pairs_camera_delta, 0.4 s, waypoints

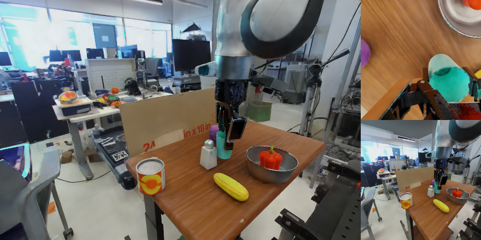R 121 58 473, 0 93 37, 9 37 -92, 48. Camera 293, -1 -94 -34

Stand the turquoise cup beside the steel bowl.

position x=+7 y=-2 z=-11 rotation rx=-2.1 ry=+0.7 rz=-0.3 grip=-40
